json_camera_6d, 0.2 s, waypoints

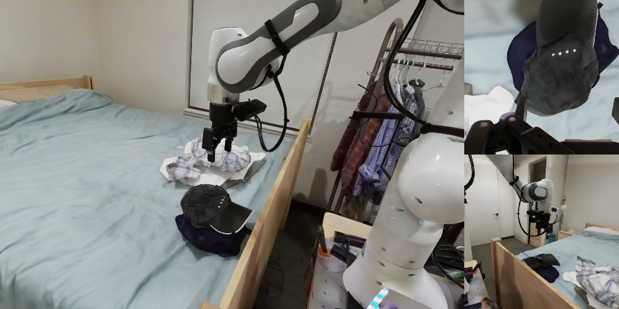R -37 6 727, -8 90 42, -50 33 -80, 88. Camera 592, 10 -91 -41
{"arm": {"position": [-0.037, 0.006, 0.727], "rotation": [0.864, 0.274, -0.422, -0.497, 0.334, -0.801], "gripper": 0.088}}

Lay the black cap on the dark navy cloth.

{"arm": {"position": [-0.034, 0.009, 0.723], "rotation": [0.869, 0.280, -0.409, -0.486, 0.321, -0.813], "gripper": 0.088}}
